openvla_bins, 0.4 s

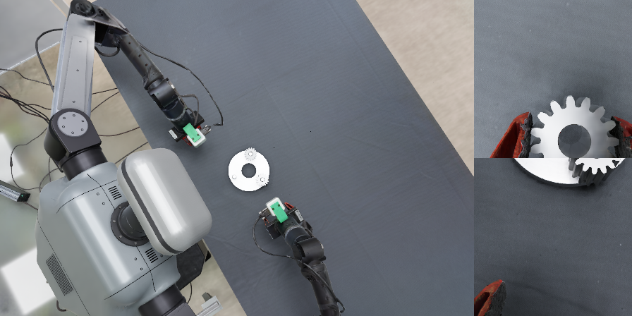R 123 171 1139, -27 -32 91, 84 -53 6, 70. L -135 -65 1188, 30 48 82, -78 63 -8, 42. Camera 1231, 0 -11 -99

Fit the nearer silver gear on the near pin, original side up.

128 128 128 128 128 128 211 190 179 119 128 131 154 0
